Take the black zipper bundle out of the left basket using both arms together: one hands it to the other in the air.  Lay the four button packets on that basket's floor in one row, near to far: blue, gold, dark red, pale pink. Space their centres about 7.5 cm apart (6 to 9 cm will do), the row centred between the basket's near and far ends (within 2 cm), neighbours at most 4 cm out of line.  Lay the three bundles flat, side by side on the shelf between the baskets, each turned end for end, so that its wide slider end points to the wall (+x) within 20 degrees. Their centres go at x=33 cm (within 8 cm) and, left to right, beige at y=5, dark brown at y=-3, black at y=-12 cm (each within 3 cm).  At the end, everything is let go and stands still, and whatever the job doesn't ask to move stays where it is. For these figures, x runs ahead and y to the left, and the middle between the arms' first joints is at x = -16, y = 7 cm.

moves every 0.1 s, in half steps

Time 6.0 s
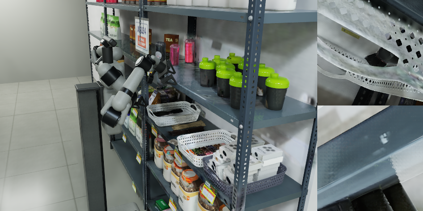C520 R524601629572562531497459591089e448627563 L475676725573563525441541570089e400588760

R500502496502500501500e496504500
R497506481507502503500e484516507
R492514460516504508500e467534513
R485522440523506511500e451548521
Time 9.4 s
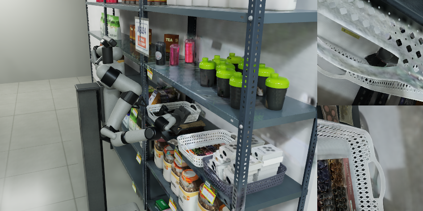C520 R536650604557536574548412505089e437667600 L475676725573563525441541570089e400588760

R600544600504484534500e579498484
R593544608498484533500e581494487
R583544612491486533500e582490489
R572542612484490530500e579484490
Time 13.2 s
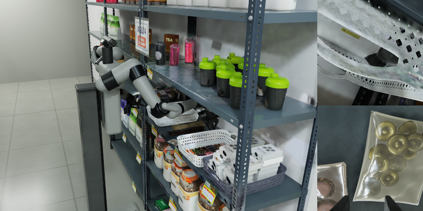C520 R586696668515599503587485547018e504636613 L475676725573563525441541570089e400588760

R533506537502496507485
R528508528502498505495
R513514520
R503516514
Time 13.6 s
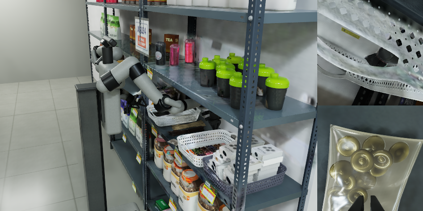C520 R590698672512599504587488547004e507632623 L475676725573563525441541570089e400588760

R501514509
R500512504
R501504503
R500500504
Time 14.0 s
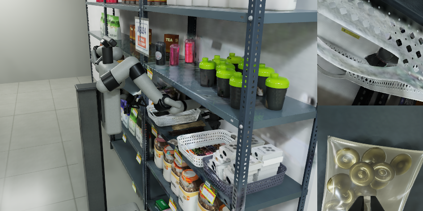C520 R590701672512599504587488547004e507632624 L475676725573563525441541570089e400588760

R497500512
R495500519e503492508
R494500521e503492508
R495498519
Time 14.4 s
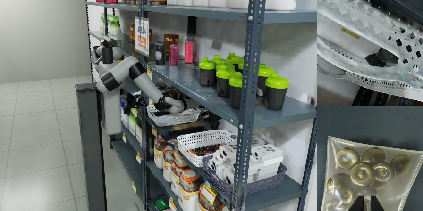C520 R590700675512599504587487548004e507632624 L475676725573563525441541570089e400588760

R490486503501502498506
R486472492501504496506
R478472474501508496519
R470484456501512496516
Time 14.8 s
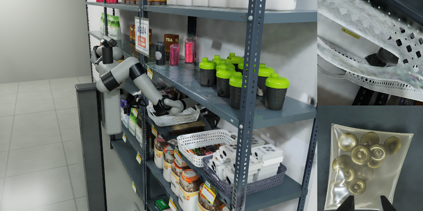C520 R589694674519598506588481544020e506633617 L475676725573563525441541570089e400588760

R459496452501512498524
R457496451499512497517
R460494454500512496525e481498434
R463494462501510496517e483492444
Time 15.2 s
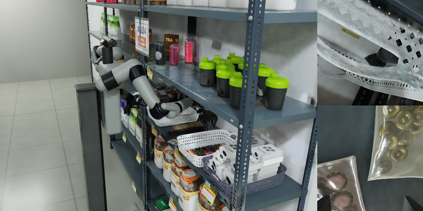C520 R581691666523597504590477536051e501635605 L475676725573563525441541570089e400588760

R478494470501508496509
R484494476501508496517
R483494483501506496517
R484496485501504498509
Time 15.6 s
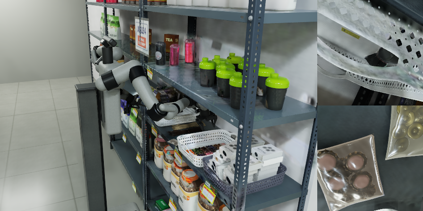C520 R578689661527596504591473531071e499635599 L475676725573563525441541570089e400588760

R486498486501504498500
R487498489
R492500493
R492500493501502498505
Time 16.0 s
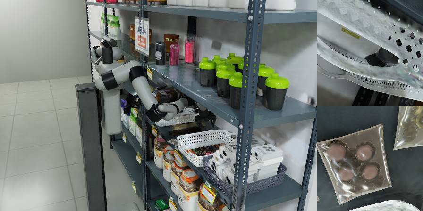C520 R577689659528596504591472529072e498634596 L475676725573563525441541570089e400588760

R490498492501504498505
R490498492e497490486
R493500495e500490489
R496498500
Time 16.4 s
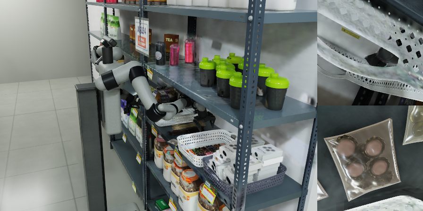C520 R575689658529596503592472528075e497634594 L475676725573563525441541570089e400588760

R499494502
hold
hold
hold
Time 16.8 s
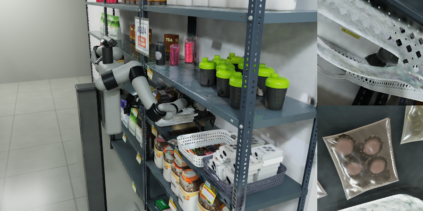C520 R575688658529596503592472528075e498633594 L475676725573563525441541570089e400588760

hold
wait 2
R502516505502490512500
R504532512501480524500
R507538509497478529500
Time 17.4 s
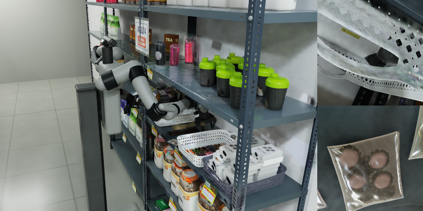C520 R575693659519598506591481536075e499633596 L475676725573563525441541570089e400588760

R502534518499476530500
R502528518499480523496
R500528511496488520500
R496524509496492516500e518484531
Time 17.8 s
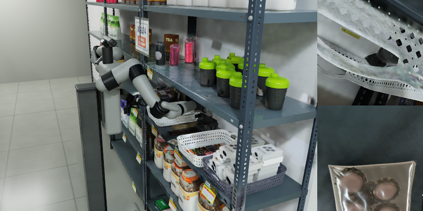C520 R576700661502600505589496546072e502633603 L475676725573563525441541570089e400588760

R497518507498496510500e515484523
R502510507
R502510507499498502500
R500508506
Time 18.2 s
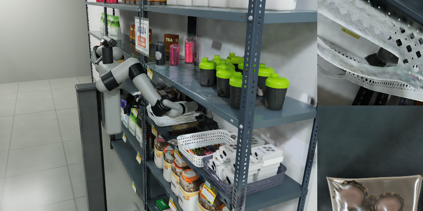C520 R576702661498600504589499546072e504631606 L475676725573563525441541570089e400588760

R500504504
R502502501500498500463e507488503
R502500501500498500463e506488502
R500500500500500500478
